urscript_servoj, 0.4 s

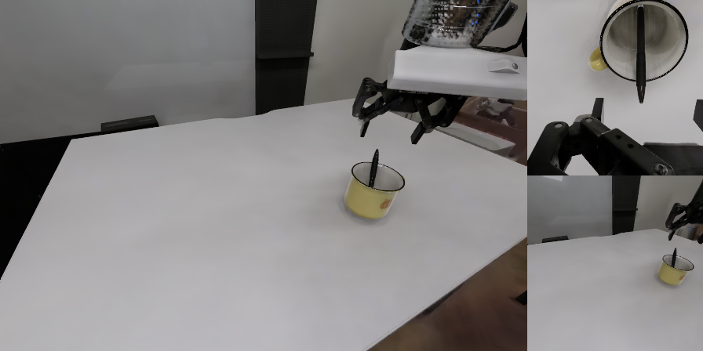R joints -21 8 15 -148 -46 164 82, 473 -31 153, 19 -19 -96, 69 72 -1, 85. Camera 257 348 333, 70 -38 -60, -46 -89 2
servoj([-0.3618, 0.1407, 0.2644, -2.5895, -0.8068, 2.8605, 1.4281])
rq_move(9)

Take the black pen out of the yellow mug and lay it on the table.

servoj([-0.3242, 0.2435, 0.1964, -2.5360, -0.9683, 2.8906, 1.5910])
rq_move(122)
